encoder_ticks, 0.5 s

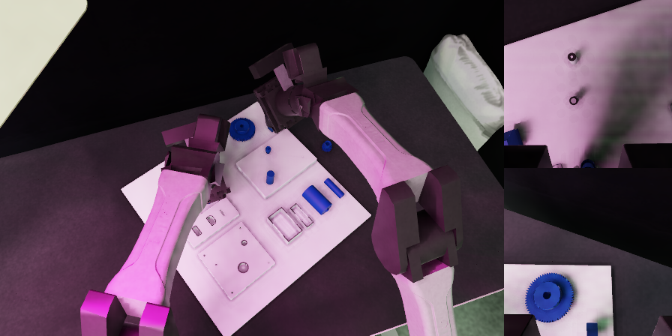R joints 2 139 122 -33 -13 -14, 595 -197 58, 63 24 -74, 36 -93 0, 33. L joints -30 144 131 -56 -13 -30, 471 -4 23, 40 2 -92, 4 -100 0, 15. Camera 144 8 757, 45 -15 -88, -31 -95 0
2075,3629,3441,1678,1906,1891,33,1709,3688,3535,1406,1904,1709,15

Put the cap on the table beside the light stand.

2077,3713,3547,1649,1890,1865,31,1708,3686,3544,1400,1902,1709,0
